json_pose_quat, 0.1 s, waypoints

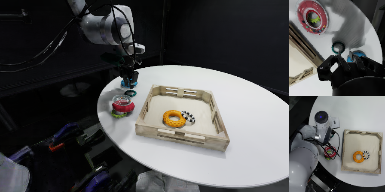R 529 203 40, 2 0 -100, -4 100 0, 40. Camera 169 -328 361, 57 64 -52, 75 -66 0
{"arm": {"position": [0.529, 0.203, 0.040], "rotation": [0.009, -0.020, 1.000, -0.002], "gripper": 0.040}}

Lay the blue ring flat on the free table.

{"arm": {"position": [0.560, 0.269, 0.070], "rotation": [0.001, -0.018, 1.000, -0.003], "gripper": 0.054}}
